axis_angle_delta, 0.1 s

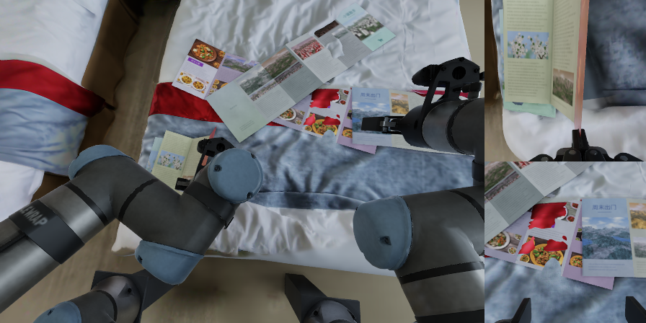R 500 -354 243, 43 0 -90, 0 -100 0, 87. L 327 80 138, 3 39 -92, -7 -92 -39, 2. Camera 251 -64 717, 28 6 -96, 10 -99 -3

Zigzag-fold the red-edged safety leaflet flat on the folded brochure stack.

right position: 0.0 0.0 0.0; rotation: -0.17 0.61 -0.78 0.1; gripper: 8.7
left position: 0.2 3.7 2.8; rotation: -1.00 0.08 0.00 15.4; gripper: 0.0
